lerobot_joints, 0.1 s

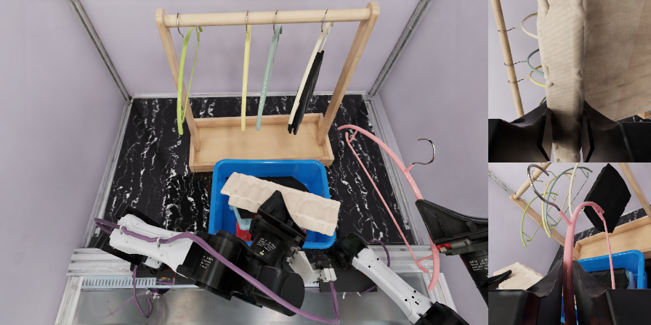R joints 34 19 96 -68 17 38, 18 -324 473, 94 29 17, 33 -69 -64, 11. L joints -111 98 121 -71 -69 40, 41 -46 433, 79 -56 -26, -24 10 -96, 25. Camera -165 22 957, 50 0 -87, -1 -100 -1
{"right_j1.pos": 34.4, "right_j2.pos": 18.7, "right_j3.pos": 96.3, "right_j4.pos": -68.0, "right_j5.pos": 17.3, "right_j6.pos": 38.4, "right_grip.pos": 12, "left_j1.pos": -111.3, "left_j2.pos": 97.8, "left_j3.pos": 121.1, "left_j4.pos": -71.3, "left_j5.pos": -69.0, "left_j6.pos": 40.4, "left_grip.pos": 28}

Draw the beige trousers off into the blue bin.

{"right_j1.pos": 36.3, "right_j2.pos": 23.6, "right_j3.pos": 95.1, "right_j4.pos": -59.4, "right_j5.pos": 23.9, "right_j6.pos": 36.8, "right_grip.pos": 0, "left_j1.pos": -107.2, "left_j2.pos": 99.6, "left_j3.pos": 119.0, "left_j4.pos": -73.1, "left_j5.pos": -71.3, "left_j6.pos": 34.7, "left_grip.pos": 0}
